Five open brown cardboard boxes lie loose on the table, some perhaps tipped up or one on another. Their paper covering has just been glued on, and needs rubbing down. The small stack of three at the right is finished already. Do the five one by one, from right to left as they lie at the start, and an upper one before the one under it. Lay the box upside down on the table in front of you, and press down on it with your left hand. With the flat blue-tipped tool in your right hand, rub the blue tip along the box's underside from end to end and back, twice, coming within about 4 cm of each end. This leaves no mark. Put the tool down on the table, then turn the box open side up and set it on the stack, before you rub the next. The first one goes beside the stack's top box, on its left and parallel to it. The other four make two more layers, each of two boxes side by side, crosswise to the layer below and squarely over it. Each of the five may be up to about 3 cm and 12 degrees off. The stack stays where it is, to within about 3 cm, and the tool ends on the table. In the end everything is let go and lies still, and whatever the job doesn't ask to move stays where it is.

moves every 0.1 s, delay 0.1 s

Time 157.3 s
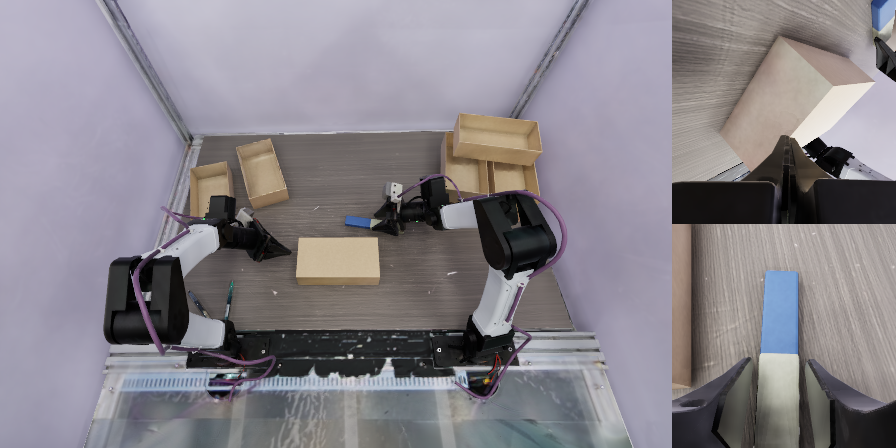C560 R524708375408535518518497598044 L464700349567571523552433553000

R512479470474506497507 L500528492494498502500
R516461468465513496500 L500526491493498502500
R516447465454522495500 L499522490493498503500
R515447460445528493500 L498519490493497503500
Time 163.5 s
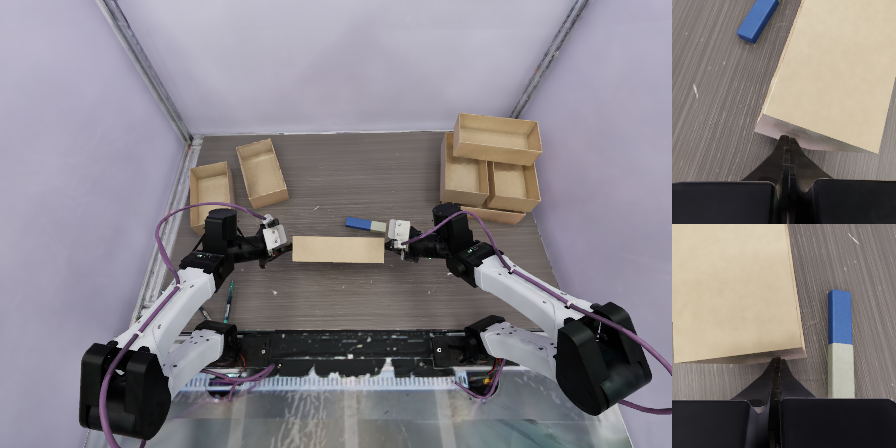C560 R525688344415543529513463592000 L470686345585541533522529407000

R484474504578463485500 L505495497559528531500
R485482504565468489500 L507499500550524526500
R485490504554472493500 L508502503542520521500
R485496501538479499500 L508508503530515512500
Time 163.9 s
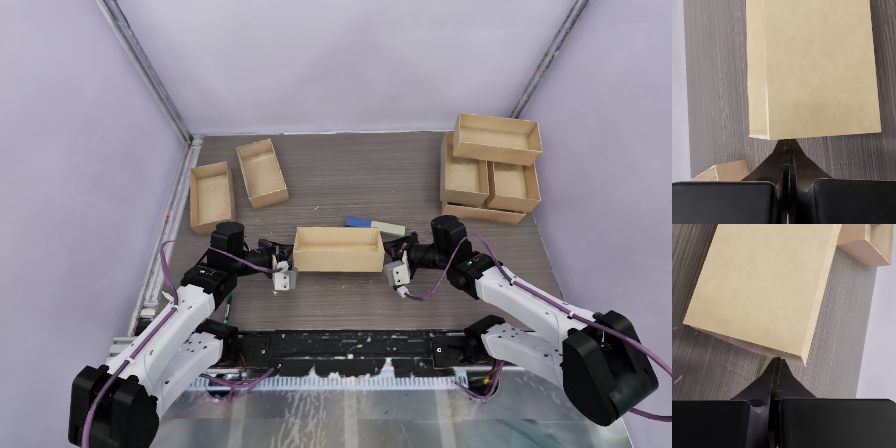C560 R525690345416546529475420555000 L470688344581547535487573433000

R485501500527485503500 L508510502522511506500
R487501496517490507500 L508508499514507500500
R488501494511494509500 L508507497510504497500
R488499493509495509500 L507505496508502496500
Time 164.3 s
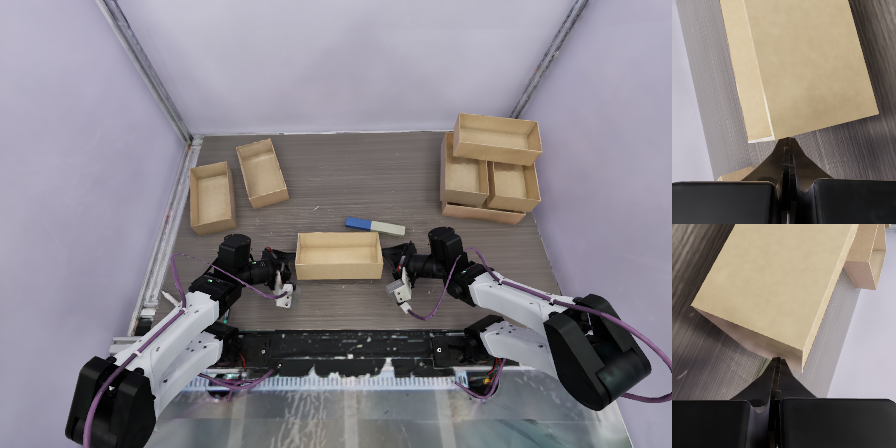C560 R526698343416547528465414538000 L470697342579551534474579444000

R488499493508495509500 L506506497507502496500
R488496495507494508500 L508501498507504496500
R488496495506493507500 L509496499508506495500
R493495495505492507500 L506495500507508495500
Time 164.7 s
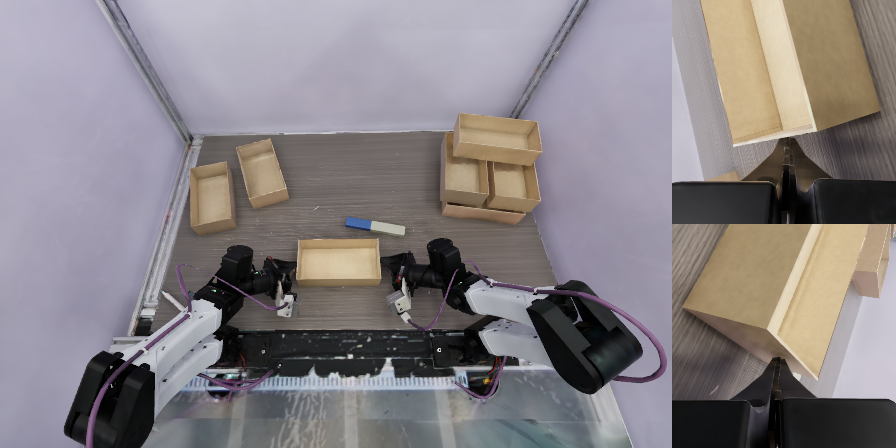C560 R525704340415545527465413535000 L470703339579551534474579445000

R499499493504490507500 L502498498506510495500
R506499494497494507500 L497495496500508493500
R512497497491500507500 L491492496496504492500
R514492507488514508500 L488491496490498491500
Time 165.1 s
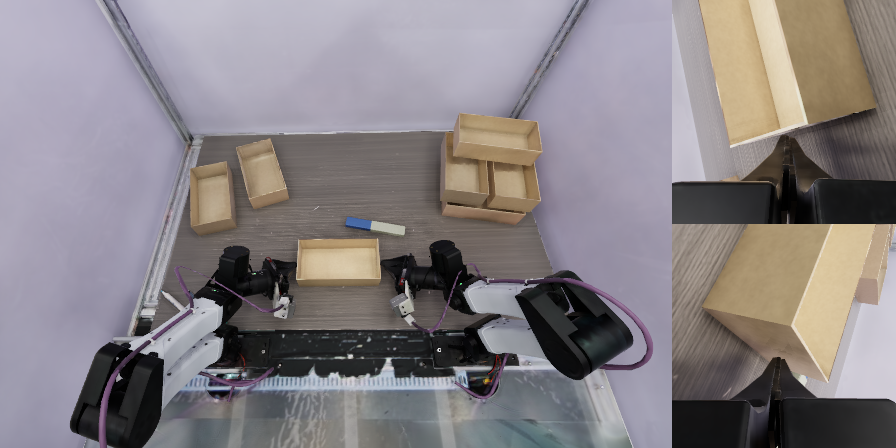C560 R526706339413544524465412533000 L469705339582548532474581447000

R514492513486525508500 L489488496485494490500
R514497510476540509500 L482481501479487486500
R517501509469552510500 L474475506473479483500
R514491510468559513514 L464471514470470481500
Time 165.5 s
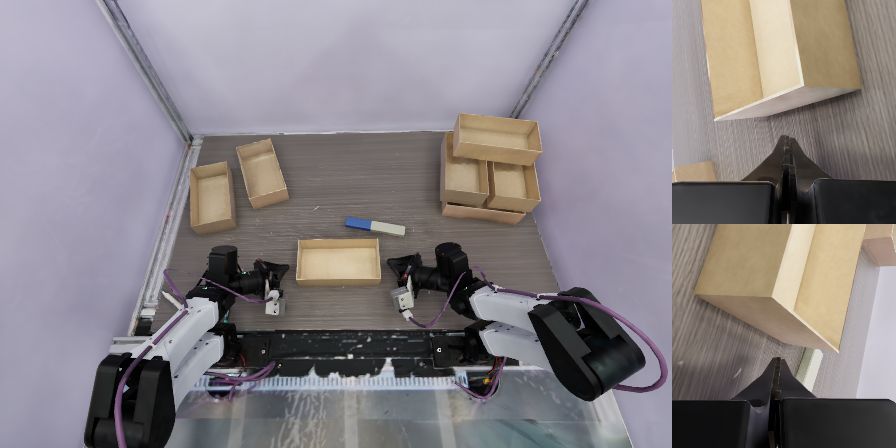C560 R530705340417543536479417552000 L462704339582546533486573433000

R516485512468564515506 L462472517469465481500
R516486511467565515507 L462471521472461483500
R514482512469566515500 L462470526475457484500
R514481509469566515506 L463472525474455486500
